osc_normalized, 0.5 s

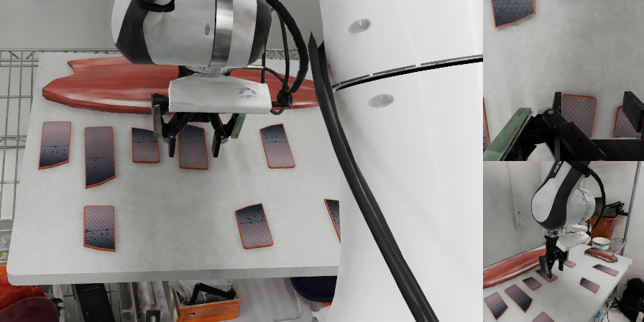R 660 71 83, 1 3 -100, -5 100 3, 64. Camera -126 180 744, 74 -18 -64, -13 -98 13

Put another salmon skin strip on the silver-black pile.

[0.058, 0.410, -0.024, -0.003, -0.006, 0.018, -0.45]
